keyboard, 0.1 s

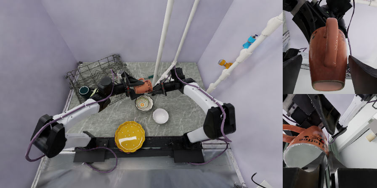R 57 570 361, -97 19 -14, 23 61 -75, 6. L 9 552 371, 93 4 36, -1 -99 14, 82. Camera 855, 2 86 52, 100 -2 0

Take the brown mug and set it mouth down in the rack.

R> x6 L> f1 w1 x1
